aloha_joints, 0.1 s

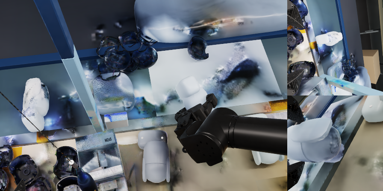R joints -87 -36 119 -93 72 -21 65, 574 -241 106, 67 -31 -67, -16 82 -54, 86. L joints 19 9 28 -154 -14 73 -54, 381 335 233, 79 -21 -57, -26 -96 -1, 92. Camera 195 -4 1014, 43 -6 -90, -14 -99 0
[0.337, 0.160, 0.491, -2.688, -0.248, 1.274, -0.948, 1.00, -1.525, -0.624, 2.080, -1.622, 1.264, -0.373, 1.138, 0.93]

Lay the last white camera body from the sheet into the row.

[0.337, 0.160, 0.491, -2.688, -0.248, 1.274, -0.948, 1.00, -1.478, -0.598, 2.058, -1.618, 1.052, -0.292, 1.316, 0.49]
